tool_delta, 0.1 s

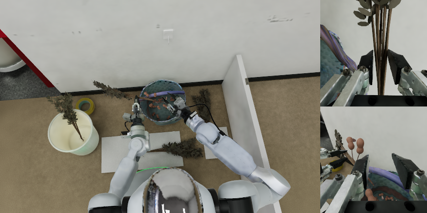R 11 1161 515, -62 25 75, 77 0 64, 34. L -150 1245 541, -7 21 97, -13 -97 20, 22. Camera 1636, -2 93 37, 100 2 0

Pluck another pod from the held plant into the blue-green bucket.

R509464525500501500502 L500500500500500500478
